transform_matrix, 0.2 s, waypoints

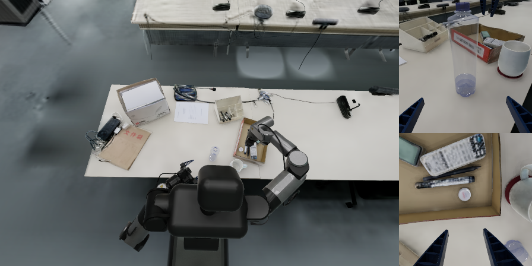R 430 -289 182, 1 0 -100, -94 34 -1, 43. L 247 53 144, 64 -73 -22, -75 -66 0, 100. Camera 13 44 1285, 39 0 -92, 4 -100 1
right matrix: -0.337 -0.941 0.014 0.430 -0.942 0.337 0.005 -0.289 -0.009 -0.012 -1.000 0.182; gripper: 0.043
left matrix: 0.141 -0.753 0.643 0.247 -0.168 -0.659 -0.734 0.053 0.976 -0.004 -0.219 0.144; gripper: 0.100

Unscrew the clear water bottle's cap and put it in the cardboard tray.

done
